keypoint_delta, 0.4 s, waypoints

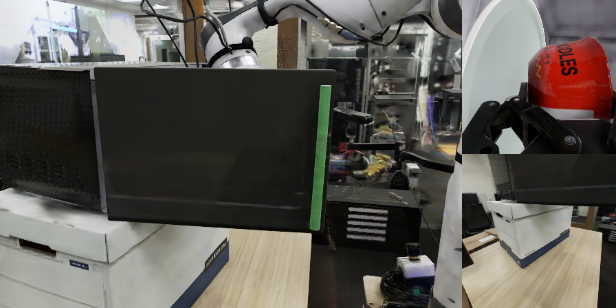R -234 167 787, -95 29 -9, -29 -96 -3, 78. Camera 589, 0 26 96, 100 0 0

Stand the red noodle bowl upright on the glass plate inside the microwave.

R495495499516523501496510500
